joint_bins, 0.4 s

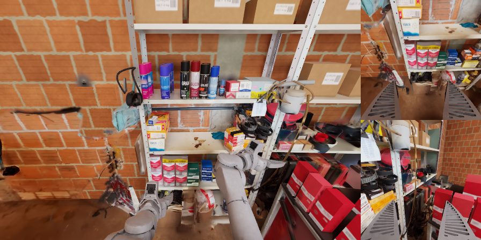R joints -63 17 1 -92 -4 -15 -63, 461 -423 195, 46 -85 -26, -88 -48 0, 119. L joints 100 -4 15 -133 4 52 12, 342 130 59, 78 0 -62, -1 -100 -1, 119. Base. Camera -110 26 685, 89 0 -45, 0 -100 0

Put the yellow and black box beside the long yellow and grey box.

128 128 128 128 128 128 128 253 128 128 128 128 128 128 128 254 141 138 128
